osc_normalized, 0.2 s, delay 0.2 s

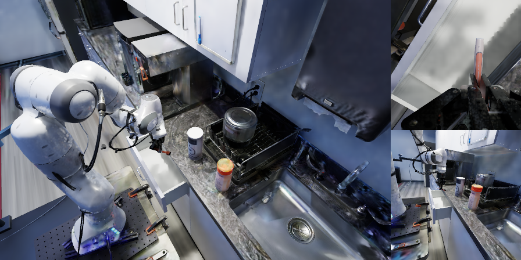R 351 183 246, -1 -2 -100, 82 57 -2, 10. Camera 104 -521 1127, 40 58 -71, 83 -56 0

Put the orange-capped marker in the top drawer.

[-0.036, 0.002, -0.001, -0.008, 0.002, 0.027, 1.00]
